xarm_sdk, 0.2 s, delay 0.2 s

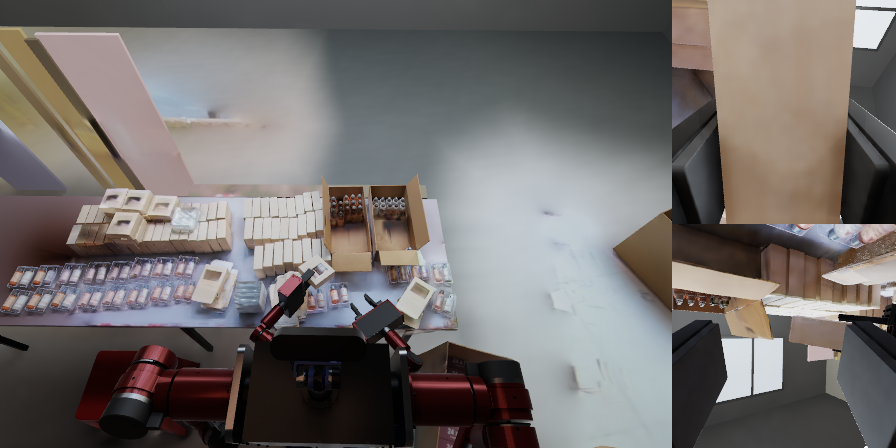R 339 -112 166, 76 52 -38, -57 82 -1, 50. L 441 71 154, 81 -56 -15, 16 -3 99, 36. Camera -109 -26 1373, 54 0 -84, 2 -100 1
right.set_servo_cartesian([338.7, -112.2, 165.9, -177.9, 67.9, -143.3])
right.set_gripper_position(540)
left.set_servo_cartesian([441.1, 71.5, 154.2, 98.5, 4.0, 55.8])
left.set_gripper_position(388)

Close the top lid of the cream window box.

right.set_servo_cartesian([332.8, -130.9, 165.1, -177.8, 67.7, -143.2])
right.set_gripper_position(543)
left.set_servo_cartesian([513.6, 140.9, 163.7, 105.7, -1.2, 65.3])
left.set_gripper_position(369)
